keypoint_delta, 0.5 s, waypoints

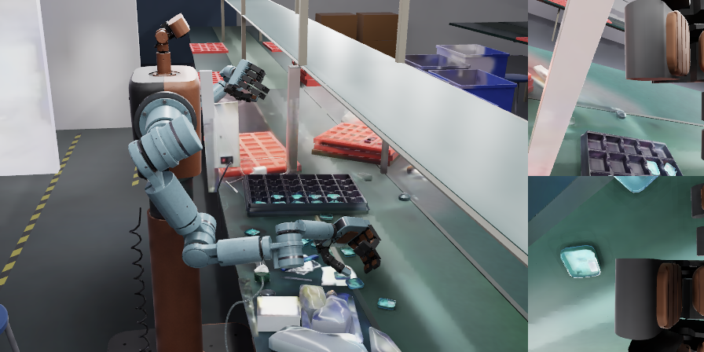R 260 807 1464, 29 72 -63, -92 2 -40, 56, tips -73 -69 111, -84 -133 118, -64 -150 116, -14 -82 62, 5 -92 54. L -16 505 2281, 77 63 11, 46 -42 -78, 59, tips -74 72 109, -83 142 115, -60 153 113, -12 83 61, 8 92 53. Camera 853, 0 34 94, 100 0 0

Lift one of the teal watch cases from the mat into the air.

R503491500507497501499499497r500500500 L500500500502498496498502503t500500500i500500500m500500500r500500500
